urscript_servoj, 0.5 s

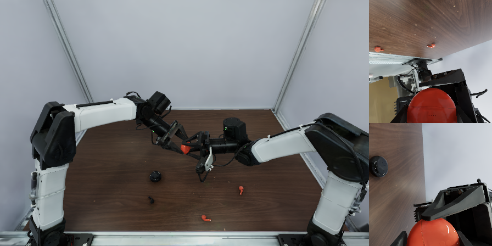R joints 42 103 49 39 -42 -100, 275 -7 161, 10 98 -19, 0 19 98, 53. L joints -39 118 98 -47 52 -102, 278 3 167, -31 -77 -56, 83 -51 25, 50. Camera -173 -3 655, 77 1 -64, 0 -100 -1
servoj([0.7277, 1.7997, 0.8612, 0.6823, -0.7278, -1.7522]) # right
rq_move(113) # right
servoj([-0.6833, 2.0542, 1.7181, -0.8174, 0.9144, -1.7811]) # left
rq_move(121) # left

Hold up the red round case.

servoj([0.6937, 1.7422, 0.8109, 0.6603, -0.7622, -1.7664]) # right
rq_move(78) # right
servoj([-0.6838, 2.0542, 1.7182, -0.8205, 0.9140, -1.7811]) # left
rq_move(152) # left
